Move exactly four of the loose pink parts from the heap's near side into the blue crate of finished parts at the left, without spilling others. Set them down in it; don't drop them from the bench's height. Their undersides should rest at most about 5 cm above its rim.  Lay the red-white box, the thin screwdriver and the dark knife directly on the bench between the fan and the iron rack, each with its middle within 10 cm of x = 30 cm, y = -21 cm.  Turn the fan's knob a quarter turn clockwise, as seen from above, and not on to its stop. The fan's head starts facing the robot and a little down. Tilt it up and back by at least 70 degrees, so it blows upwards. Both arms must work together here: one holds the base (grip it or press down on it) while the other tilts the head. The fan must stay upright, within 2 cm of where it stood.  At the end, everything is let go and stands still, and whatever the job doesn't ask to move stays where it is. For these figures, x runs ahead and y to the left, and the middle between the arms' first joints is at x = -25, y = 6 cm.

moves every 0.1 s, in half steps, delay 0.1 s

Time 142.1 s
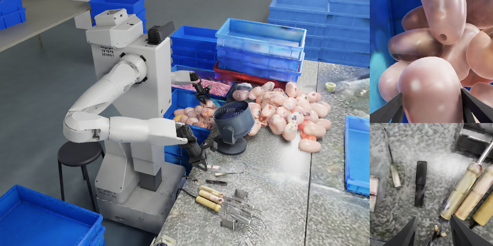C534 R526761540549587495490500400038e395693521 L544830803550581469447500415060e419769776

L500500500
hold
L496506501
L496504501500500500522
L496504501501500502522
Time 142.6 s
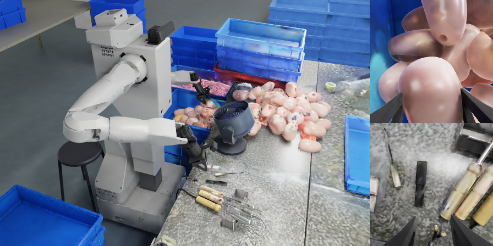C534 R526761540549587495490500400038e395693521 L544830803550581469447500415061e419769776

L496504501501500502520
hold
hold
hold
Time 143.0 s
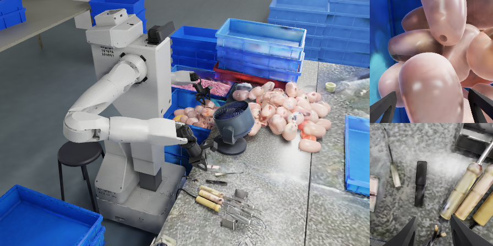C534 R526761540549587495490500400038e395693521 L544830803550581469447500415081e419769776

hold
L489474506
L479446512
L472422512499500498500
L464420511499500498500
L463416486495500493500e462496471
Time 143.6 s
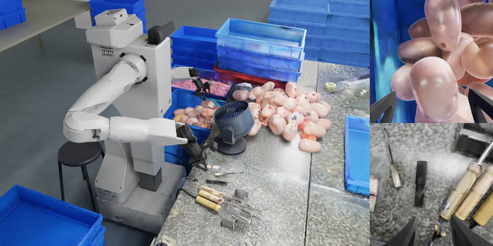C534 R526761540549587495490500400038e395693521 L543818804552580469447501415081e416768776

L468410463492502490500e463508451
L475408447488500485500
L479408442488500483500
L487442464492500488500
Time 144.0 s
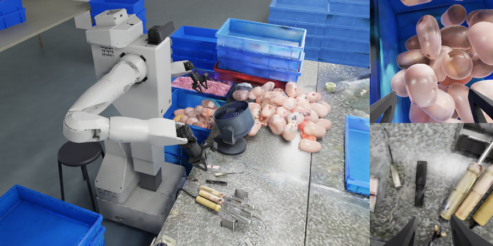C534 R526761540549587495490500400038e395693521 L538803800556575465447501415081e410768771

L490482489e493506481
L494506500e501504491
L496502499
hold
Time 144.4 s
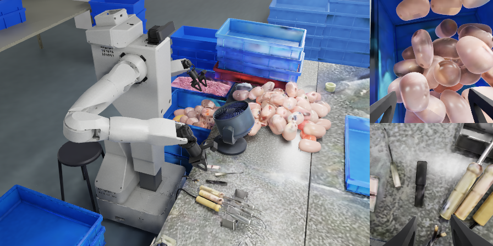C534 R526761540549587495490500400038e395693521 L536795795560571462447500416081e407768767

hold
hold
hold
hold
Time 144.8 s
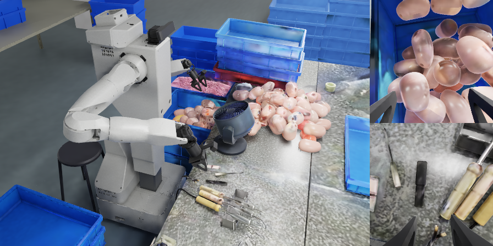C534 R526761540549587495490500400038e395693521 L536795795560571462447500415081e407768767

hold
hold
hold
hold
